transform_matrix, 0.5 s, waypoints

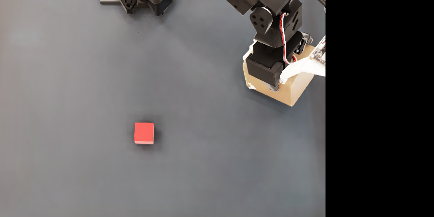R 170 208 76, 29 33 -90, 76 -65 1, 78. Camera 334 28 551, -24 1 -97, 0 100 1
matrix: 0.579 0.761 0.292 0.170 0.688 -0.648 0.326 0.208 0.438 0.012 -0.899 0.076; gripper: 0.078

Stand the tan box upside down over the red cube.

matrix: 0.560 0.763 0.324 0.172 0.670 -0.647 0.364 0.205 0.487 0.013 -0.873 0.084; gripper: 0.050
